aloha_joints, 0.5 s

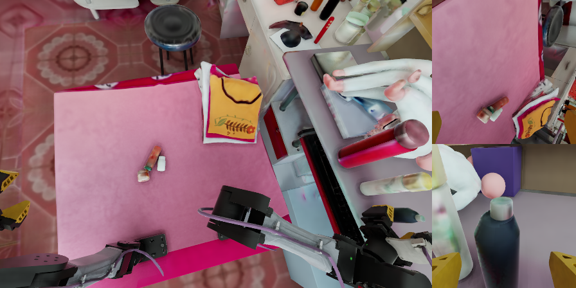R joints -125 57 43 3 -57 -7, -55 -509 304, 38 -92 -10, -92 -38 -3, 67. L joints 66 100 88 -84 49 3, 235 408 204, 66 -37 -65, 61 -25 75, 93. Camera 87 -19 776, 29 -17 -94, -22 -97 11
[1.145, 1.738, 1.534, -1.474, 0.851, 0.055, 1.00, -2.184, 1.003, 0.758, 0.057, -0.996, -0.128, 0.72]

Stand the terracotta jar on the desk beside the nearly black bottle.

[1.145, 1.738, 1.534, -1.474, 0.851, 0.055, 1.00, -2.238, 0.738, 0.649, -0.064, -1.188, -0.251, 0.72]
